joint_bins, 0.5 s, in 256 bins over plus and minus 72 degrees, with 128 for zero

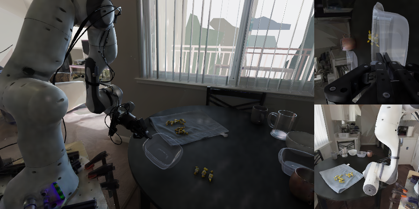R joints 26 30 12 -139 -74 101 82, 400 41 111, 36 -87 -32, -11 30 -95, 7. Camera 62 -544 570, 50 77 -39, 84 -54 1

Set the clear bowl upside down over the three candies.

127 128 129 128 128 127 128 1
